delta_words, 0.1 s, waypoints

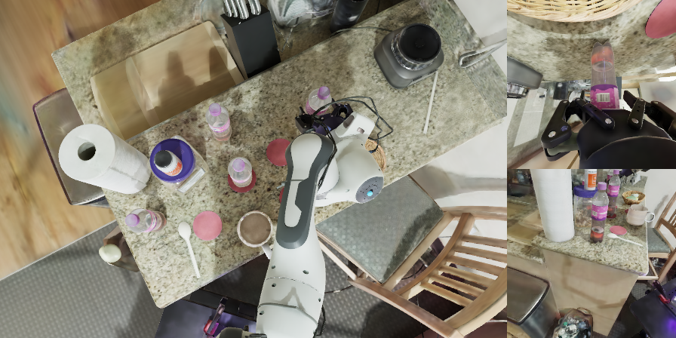R 174 953 339, -20 62 76, -97 0 -25, 86. Camera 1079, 0 99 16, 100 0 0

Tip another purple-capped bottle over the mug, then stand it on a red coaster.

R up 1 tipaway 0 open 1
